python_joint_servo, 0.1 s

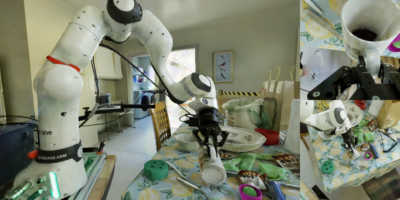R joints 39 29 -25 -117 -24 119 136, 511 8 114, -19 -62 -76, 96 -26 -2, 17. Camera 264 -482 355, 6 99 -8, 100 -7 -4
arm.servo_j([0.673, 0.507, -0.440, -2.033, -0.419, 2.076, 2.365])
arm.gripper.move(0.017)

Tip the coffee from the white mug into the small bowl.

arm.servo_j([0.710, 0.636, -0.457, -1.901, -0.463, 1.958, 2.414])
arm.gripper.move(0.000)
